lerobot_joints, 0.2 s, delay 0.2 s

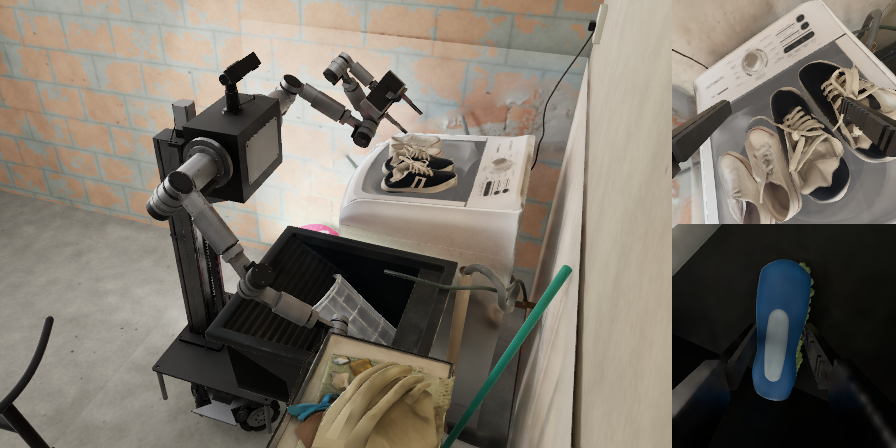R joints -41 77 16 -27 80 60 -11, 443 -274 -232, -8 20 -98, 33 -92 -22, 35. L joints -149 -81 118 -140 -17 142 -12, 473 378 367, 79 1 -62, -28 -88 -37, 92. Camera 870 -1474 1223, -28 78 -56, 94 34 0
{"right_j1.pos": -40.5, "right_j2.pos": 76.8, "right_j3.pos": 15.6, "right_j4.pos": -27.2, "right_j5.pos": 80.3, "right_j6.pos": 59.7, "right_j7.pos": -11.4, "right_grip.pos": 39, "left_j1.pos": -149.0, "left_j2.pos": -80.8, "left_j3.pos": 117.5, "left_j4.pos": -140.2, "left_j5.pos": -17.4, "left_j6.pos": 141.5, "left_j7.pos": -12.4, "left_grip.pos": 100}

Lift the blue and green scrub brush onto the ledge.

{"right_j1.pos": -40.5, "right_j2.pos": 76.6, "right_j3.pos": 15.5, "right_j4.pos": -27.8, "right_j5.pos": 80.4, "right_j6.pos": 59.7, "right_j7.pos": -11.0, "right_grip.pos": 16, "left_j1.pos": -149.0, "left_j2.pos": -80.8, "left_j3.pos": 117.5, "left_j4.pos": -140.2, "left_j5.pos": -17.4, "left_j6.pos": 141.5, "left_j7.pos": -12.4, "left_grip.pos": 100}
